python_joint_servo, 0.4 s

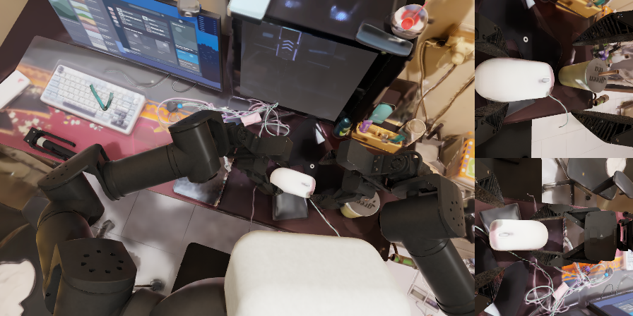R joints -27 -36 37 -127 15 58 80, 376 -52 190, 1 57 -82, 100 -1 1, 84. L joints -33 43 -52 -116 12 47 -52, 372 16 124, -1 -64 -76, -100 1 1, 62. Camera 104 65 1052, 30 9 -95, 30 -95 0
right.servo_j([-0.463, -0.629, 0.645, -2.210, 0.257, 1.006, 1.392])
right.gripper.move(0.084)
left.servo_j([-0.581, 0.753, -0.903, -2.033, 0.204, 0.820, -0.912])
left.gripper.move(0.062)

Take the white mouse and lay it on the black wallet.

right.servo_j([-0.422, -0.565, 0.709, -2.107, 0.283, 0.934, 1.299])
left.servo_j([-0.582, 0.753, -0.903, -2.033, 0.204, 0.820, -0.912])
left.gripper.move(0.055)
